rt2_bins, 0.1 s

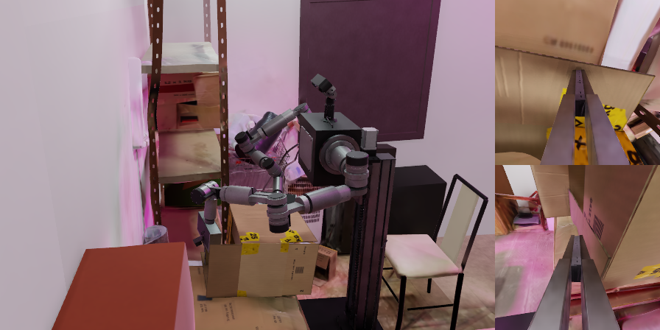R 237 178 180, 18 92 -36, 98 -16 8, 0. L 517 276 103, 9 -7 -99, 25 -97 9, 0. Camera 527 1773 1033, -10 -93 -34, -99 11 0

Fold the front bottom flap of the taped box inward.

0 126 125 131 129 128 132 255 128 128 128 128 128 128 255
